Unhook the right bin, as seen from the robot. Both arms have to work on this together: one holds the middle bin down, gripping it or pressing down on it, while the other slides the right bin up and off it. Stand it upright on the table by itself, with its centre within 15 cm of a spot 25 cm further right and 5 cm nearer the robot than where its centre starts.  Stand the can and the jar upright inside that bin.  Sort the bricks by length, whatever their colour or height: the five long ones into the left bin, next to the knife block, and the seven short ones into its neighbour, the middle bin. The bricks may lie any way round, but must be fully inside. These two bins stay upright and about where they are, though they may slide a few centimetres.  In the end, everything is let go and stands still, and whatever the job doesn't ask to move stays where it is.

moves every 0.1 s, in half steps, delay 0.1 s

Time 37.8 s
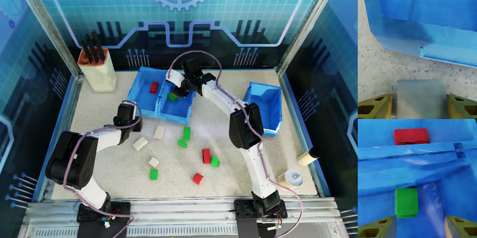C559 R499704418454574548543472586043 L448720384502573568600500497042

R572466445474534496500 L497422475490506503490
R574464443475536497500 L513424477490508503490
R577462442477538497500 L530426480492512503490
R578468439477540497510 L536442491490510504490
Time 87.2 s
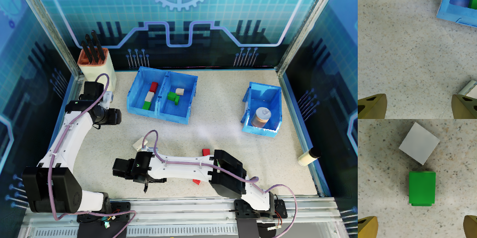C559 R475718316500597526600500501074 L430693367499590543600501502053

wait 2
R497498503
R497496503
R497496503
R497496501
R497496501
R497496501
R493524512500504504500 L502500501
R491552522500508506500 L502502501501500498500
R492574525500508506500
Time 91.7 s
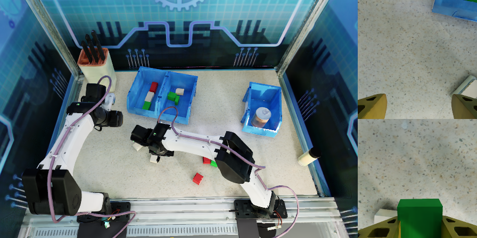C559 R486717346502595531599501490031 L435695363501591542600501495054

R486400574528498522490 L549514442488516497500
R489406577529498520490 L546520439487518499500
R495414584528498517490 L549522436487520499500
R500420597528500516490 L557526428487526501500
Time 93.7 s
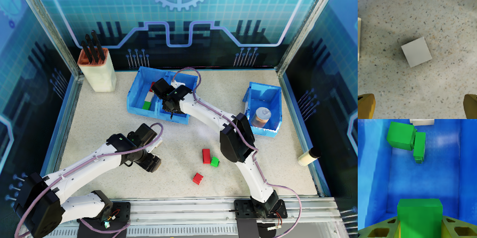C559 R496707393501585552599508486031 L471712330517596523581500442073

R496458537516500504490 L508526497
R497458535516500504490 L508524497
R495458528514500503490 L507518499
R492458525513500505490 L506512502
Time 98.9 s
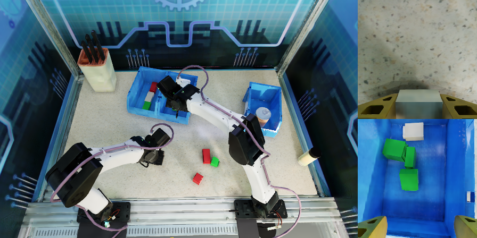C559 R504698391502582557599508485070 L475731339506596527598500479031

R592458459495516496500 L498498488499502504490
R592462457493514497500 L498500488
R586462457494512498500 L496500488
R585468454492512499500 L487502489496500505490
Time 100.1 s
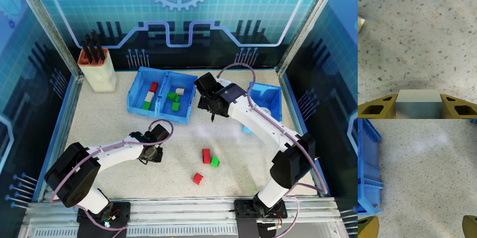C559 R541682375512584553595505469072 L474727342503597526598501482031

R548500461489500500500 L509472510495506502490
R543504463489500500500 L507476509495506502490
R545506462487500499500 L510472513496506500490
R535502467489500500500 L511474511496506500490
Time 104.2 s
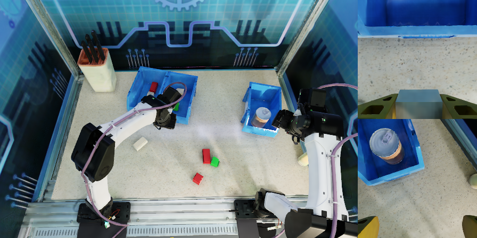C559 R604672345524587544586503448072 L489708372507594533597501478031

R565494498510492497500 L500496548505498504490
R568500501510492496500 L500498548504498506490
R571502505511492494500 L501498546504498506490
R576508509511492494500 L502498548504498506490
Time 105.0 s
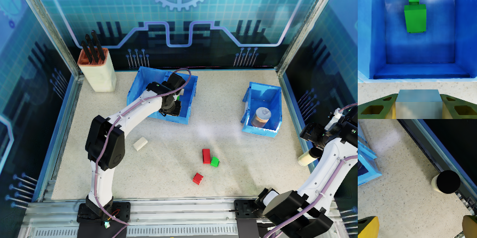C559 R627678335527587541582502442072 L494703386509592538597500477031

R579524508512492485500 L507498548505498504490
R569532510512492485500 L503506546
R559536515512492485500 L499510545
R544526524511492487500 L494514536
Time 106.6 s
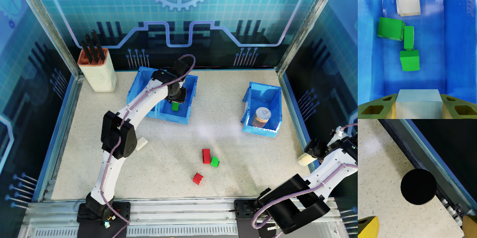C559 R637695330529587541582500443072 L499699399511590542597499476031

R517500522508498497500 L490514513
R517500522508498497500 L490514513
R517500522508498497500 L490514513
R514498519507498499500 L491514512
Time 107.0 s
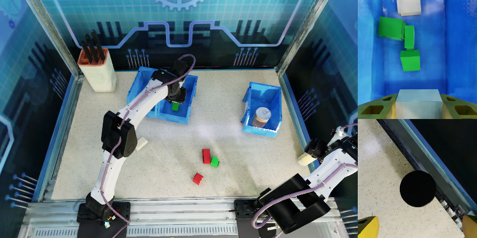C559 R638695331529586542582500443072 L499700399510591541597500477031

R509498514 L494508509
R505498509 L498502506
R503496503 L500498504
L501498503
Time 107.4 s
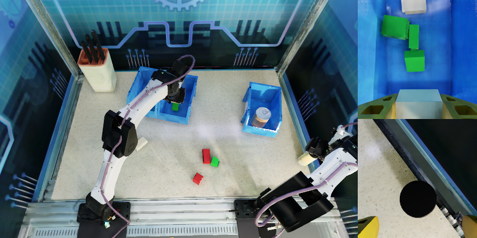C559 R639695333529585544583501444072 L498701400508591541597501478031

hold
L503498503
L504498501
L503498503
L503498503
L503498503
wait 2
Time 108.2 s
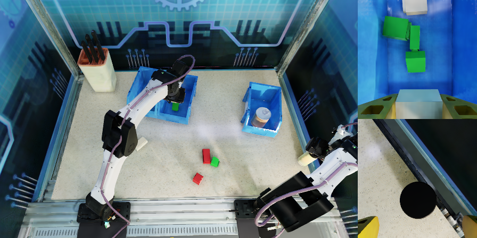C559 R639695333529585544583501444072 L498701400508591542598501478031

hold
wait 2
R509522516500498496500 L506516517503500497490
R518546531501496492500 L510532539506500496490
R519570533501496492500 L509556538
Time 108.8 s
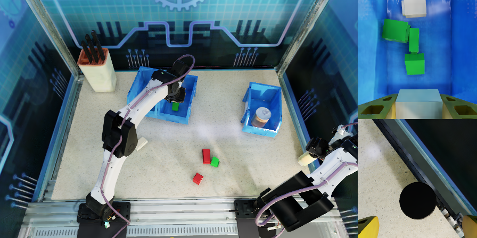C559 R640697334529585545583501444072 L499702402510590543598500478031

R517584528500498494500 L502576527498500499490
R515572521500500494500 L499572514
R514560519500502494500 L501570509
R509546514500502494500 L500570504
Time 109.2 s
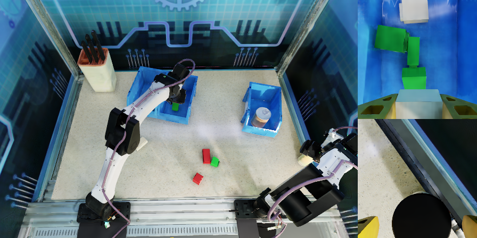C559 R641710336527586544584502446072 L499712406509589544598500479031

R504542510 L500572504
R502530505498502495500 L497566501496502499490
R499520502497502497500 L497560501
R499512502 L496552499496502500490
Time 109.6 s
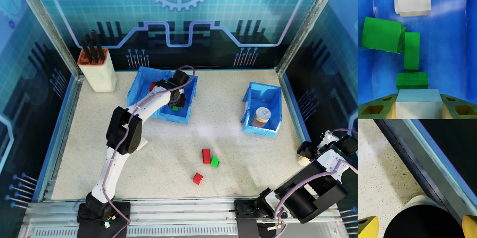C559 R641714337527586544584501446072 L499720406509590543598500479031

R497510501 L497548497494504500490
R497510501496502499460 L496542494494504500514
R497510501496502499460 L496540490493502501513
R501504498499504497460 L494534487491502501512
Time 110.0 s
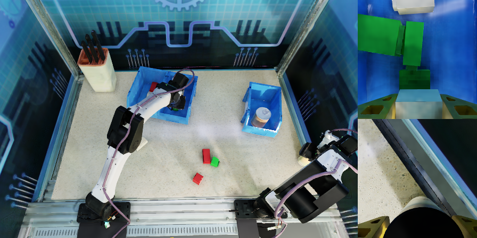C559 R641714337528586544584501446043 L499724407509590544598501479043

R504496495501504498460 L496528488491502501500
R504496495503504499460 L497526486491502501500
R502496494503504499460 L496522488494502500500
R501496496 L495498474493504501500
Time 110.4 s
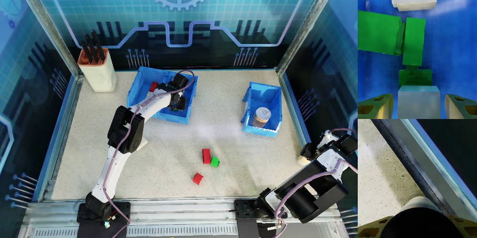C559 R641714337528586544584501445043 L499725407509590543598501479043

R501496496 L494476461491504501500
R495504496498500499490 L498452450493506501500
R487514495495498502490 L506428442495506502500
R483486495495498502490 L501410438
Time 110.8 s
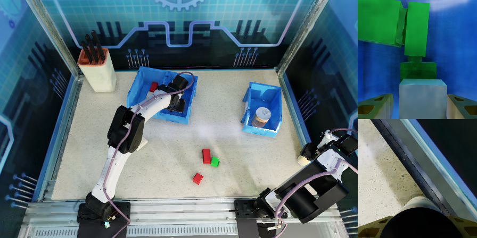C559 R641714337528586544583501445043 L497726404507591540598502478043

R480458492495500502490 L500402435500504500500
R474436500495500502490 L494410429
R475414509 L489422425494500500500
R479406526498496499490 L491434419487498499500
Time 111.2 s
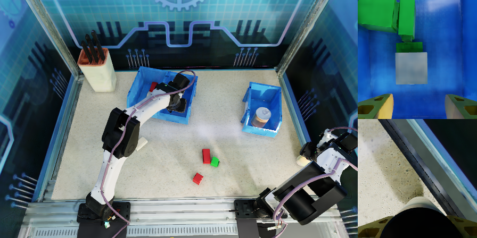C559 R639709338526587542584501446043 L499716397509591541597502475043

R477414530 L495440414483496495500
R470428533495494502490 L498446409478494496500
R467440534491494505490 L501448406477494493500
R464444537491494505490 L505448405479492494507
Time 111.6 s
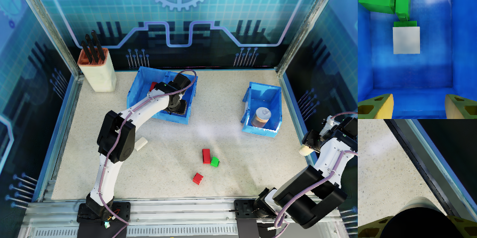C559 R635697345525586544587500450043 L499711389509593536597500476043

R465446540492494503490 L510446405479492494507
R461448543493494501490 L515444407480492492511
R461448543495494502490 L521444409481492493508
R460450546496496500490 L522456412481490494518
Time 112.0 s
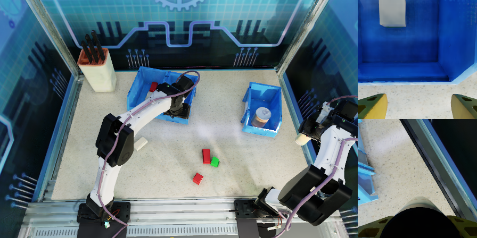C559 R629689355522587545590500456043 L502708380509595530598497478056

R460454546496496500490 L525462415480490496514
R457460549496496499490 L528468414477488497510
R457464549494496498490 L527476416476488501500
R453468552494496498490 L527484416475486503500
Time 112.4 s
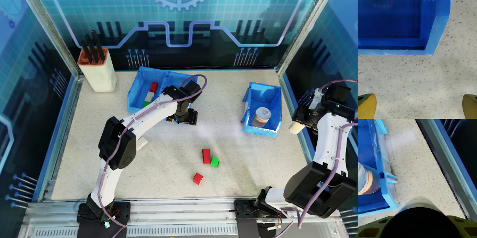C559 R622683365519587545592500461043 L508706371509597524598495481073

R452470556496496499490 L526496413472486506500
R455474553497496497490 L523506416471486508500
R456480556499496497490 L522512418470486512500
R458482561499496497490 L521512420471486512500
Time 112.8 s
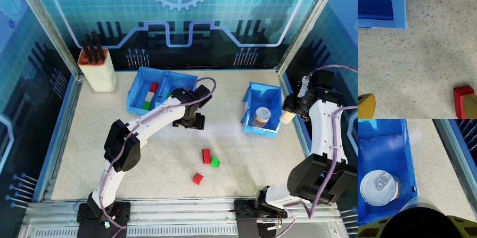C559 R613681375517587546594500467043 L515706363508598517599495485073

R461484564499496497490 L522508423473486513500
R467486571503494497490 L520510422475486514500
R472490575506494496490 L519510426475484514500
R474490580509494495490 L516512427475484514500
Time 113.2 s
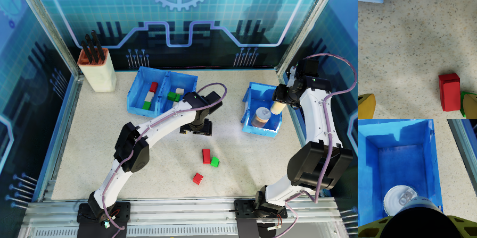C559 R606681386513588546596500472043 L522708356505599511599496489073

R483486571510496496490 L505508438478486513500
R491492576510496496490 L518510443480484512500
R499498577510494497490 L529510449486482509500
R503496568510496497490 L527508455486482507500
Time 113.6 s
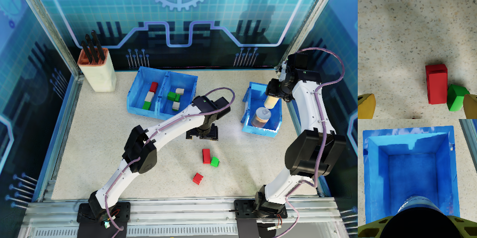C559 R604684396512588547597500475043 L529709352504600508600496494073

R502498565510494497490 L508516452485486511500
R500492558510494497490 L494518457485488511500
R500486560512494496490 L489518463487490512500
R499488556512494496490 L488518465487492510500
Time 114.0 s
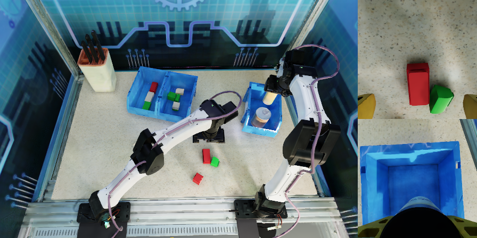C559 R605687403512588547597500475043 L532712350504600507600496498073

R496488548510494497490 L491520464487494510500
R497486544510494497490 L492518467487496510500
R496484542510494497490 L492520467487496510500
R496486537510494497490 L493522469488496508500
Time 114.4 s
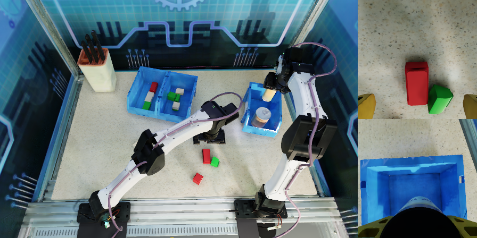C559 R605688407512587547597500475043 L533714348502600506600498499073

R496488537510494497490 L495516470489496506500
R496488537508492497490 L495512470491496507500
R495486535508492497490 L495512470491496507500
R493482527508492497490 L494512472491496507500
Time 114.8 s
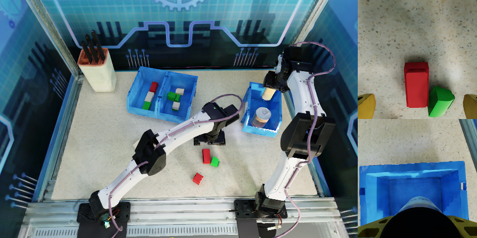C559 R606689410512587548597500475043 L533715348502600505600498500073

R492482520508494497490 L493512474491496507500
R493482519508494497490 L491510475491496507500
R493482519508494497490 L492508477491496507500
R494482519508494497490 L492506477491498505500
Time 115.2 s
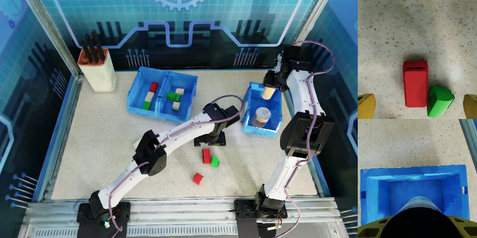C559 R605689410512587548597500476043 L534716347501600505600499500073

R495484517508494497490 L490506481491498505500
R497488514505496498490 L488500487494500504500
R499496508 L487498490496500505500
L489500496
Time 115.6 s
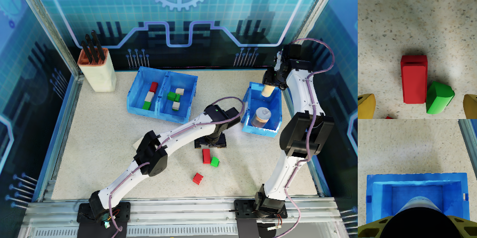C559 R605687412512585551598500478043 L534717345500600502600500501073

L491498496
L494498498
hold
L499494502
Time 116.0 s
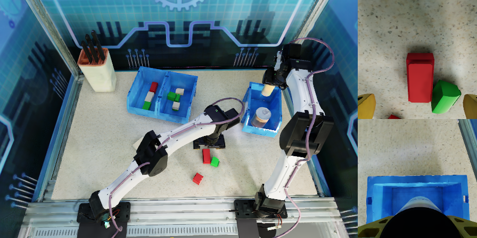C559 R605687412512585551598499478043 L532717344498600500600502501073

L501492503
L501492503
L501492503
L501492503
L501492503
L501492503
R500512506507502499490 L517506505504500491500
R500524515514502497490 L534518507507500483500
R502552512512504498490 L532538506507500483500
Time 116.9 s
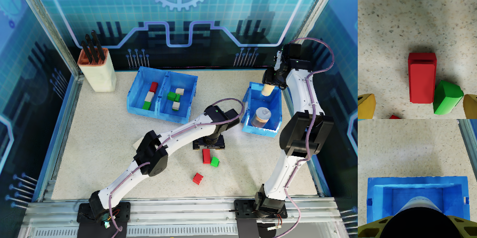C559 R605689414512584552598500478043 L531720344496600499600504501073

R503560503508506497490 L535542510509500484500
R503556503508506497490 L532532511509500484500
R503558503508506497490 L532524511509500484500
R504548501505506498490 L529516509508500486500
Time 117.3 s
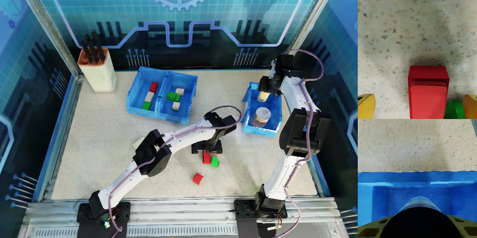C559 R604702413512585551598500479043 L531730343496600499600504501073

R503552497501506498490 L527514509507500488500
R504558495498506499490 L525514508506500490500
R504564491496506499490 L521512506506500491500
R502566484494506500490 L517508505505500493500
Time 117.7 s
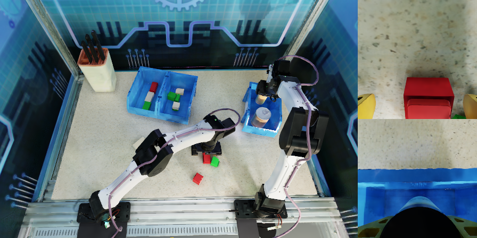C559 R604709413512585552598500479043 L531732343497600499600503501073

R502548484494506500490 L518508503505500493460
R503528486496506499490 L518508503503500493460
R506518491498506499490 L514506503502500494460
R504518491498506499490 L510506502503500497466
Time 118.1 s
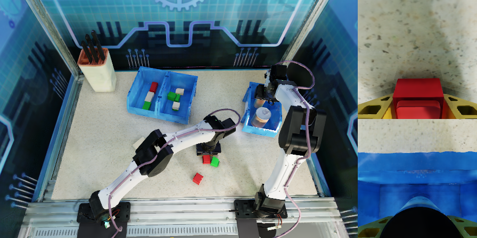C559 R604713413511586551598500479043 L532733343498600499600502501031

R504524489496506499490 L506506500503500499469
R503530486496506499490 L504506500501500498470
R504532484496506500520 L495482502500498500470
R503530482494506500520 L487456506
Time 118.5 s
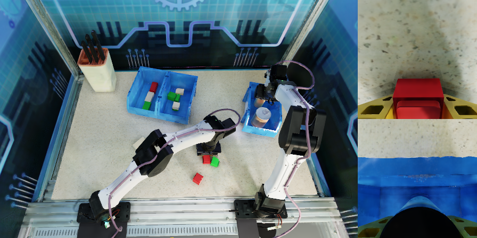C559 R604713413511585551598500479043 L532733343498600499600502501031

R504524484494506500518 L477434519500496500490
R503526482494506500500 L468412532
R503522477491506501500 L472392549506496491490
R500516472491506501500 L471386557510498487490
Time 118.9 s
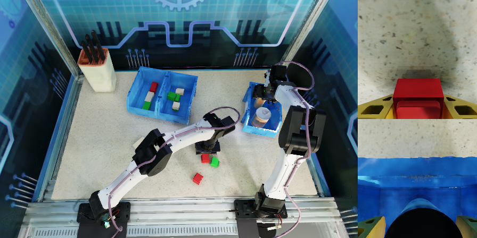C559 R604713413512585552598500478061 L530727346497600499600503503031

R498490456489506500500 L470396559513504484490
R494466439487504499500 L476410559516508481490
R490442423489504500500 L472420560516510481490
R486420411492504499500 L466428559517512483490
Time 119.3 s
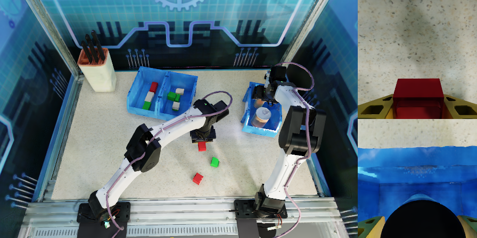C559 R603712410511586550598500478061 L525715354504600504600495504031

R478418403494504500500 L463434565520512482490
R473432399490504503500 L466434568520512482490
R465458393484504507500 L468434569523512481490
R462476390480502512500 L469434572524512482490
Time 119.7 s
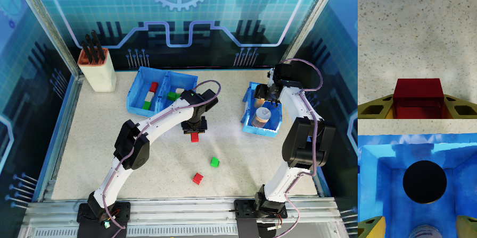C559 R600699401511585552598501478061 L517708362509599509600491502031

R457484386478502511500 L465436572526514483490
R454486383478504513500 L465434577529514481490
R448488382478504511513 L462434580531514482490
R448494382478506511513 L462432584533512483490
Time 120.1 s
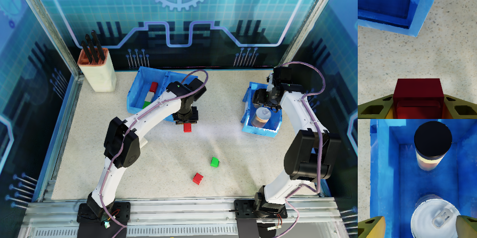C559 R594696389508588547598503478067 L509702371514598516599486498031

R453500386477506508507 L465434583532512485490
R455506385478508506500 L464436585533514487490
R455508385479508504500 L460438583535514488490
R456510388478508502500 L461438581535512488490
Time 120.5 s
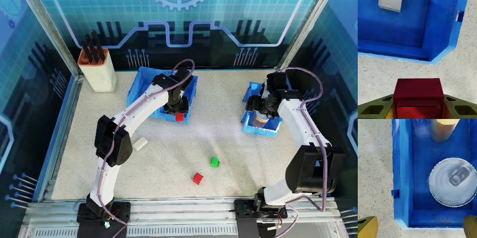C559 R584695378503590542597507478074 L501697381518595525598483494031

R459510391478510500500 L460434585537512489490
R463514393479510498500 L463432588539512490490
R466518392480512496500 L463432588540512492490
R468518392481512494500 L463432593542512493490
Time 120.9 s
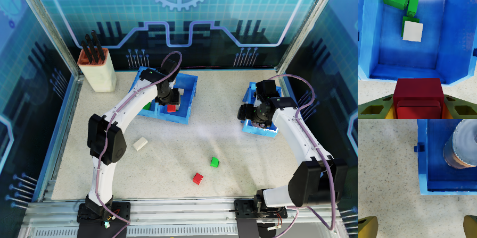C559 R574696367501593538597508479074 L492694391519592534598483491031

R471518396481512494500 L463430597543512494490
R472520396481514493500 L464426602545510494490
R476524398482514491500 L460432607545510494490
R475524400482514491500 L460438611546510497490
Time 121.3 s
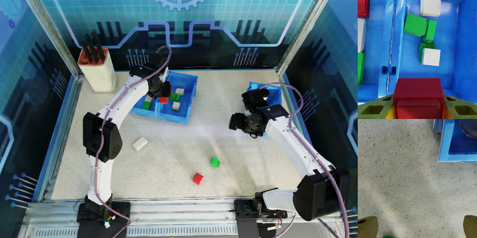C559 R564698356500594534597507479074 L484691401520588543598485487031

R478524403483514489500 L459448613546510499490
R481526406485516488500 L459460613546508503490
R483528407486516486500 L457474612545506507490
R486530411488516487500 L455488613541504510490
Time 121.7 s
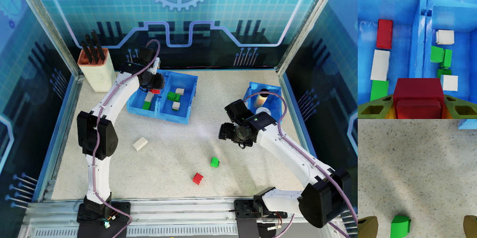C559 R554701346500595530598506479074 L476687412520581555598487483031

R480528421491518490500 L463498610541506510490
R474528431493518491500 L469504606541506510490
R472526441497518492500 L476498598541506510490
R493526458496516490500 L485494580536506508490
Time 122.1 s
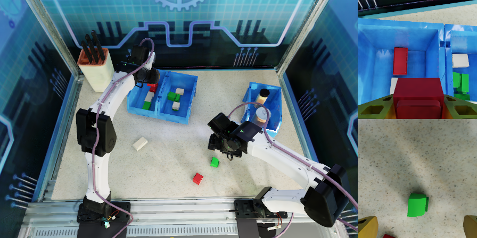C559 R543704337499596529597508478074 L471688422519575564598492480031

R511536466494516487500 L487512566527504509490
R523540470495514485500 L485528554519502507490
R522544472496512483500 L483540547514500508490
R519540475495508485500 L482542545512498507490
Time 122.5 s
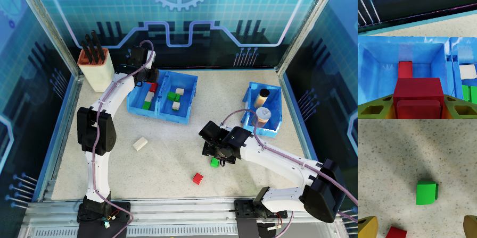C559 R540708333501597526596506474074 L470691426519572567597495477031

R521534480497508486500 L483534543512498507490
R524528482499508487500 L484524541513498505490
R524524482499506487500 L484518541513498505490
R526524483499506487500 L484520539513498505490
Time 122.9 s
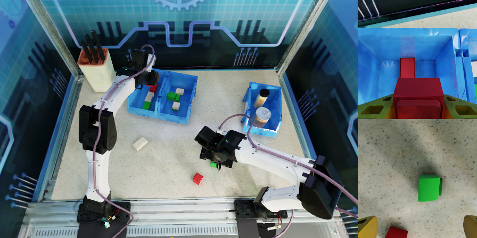C559 R538711331501597525596506473074 L469695426518573566597496477031

R527524485500506485500 L484522539513498505490
R528526483498506484500 L484524539512498507490
R529522486498504484500 L485520537512498507490
R531518487500504485500 L485514537513498505490
